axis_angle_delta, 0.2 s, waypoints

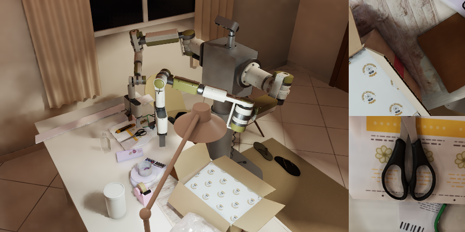R 494 -276 113, 0 0 -100, 8 -100 0, 84. L 592 204 342, 0 0 -100, -43 -90 0, 83. Camera 1218 1230 1292, -47 -68 -56, -83 56 0

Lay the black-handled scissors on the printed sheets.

right position: 1.3 0.1 5.5; rotation: 0.68 0.55 0.49 0.1
left gripper: 8.4
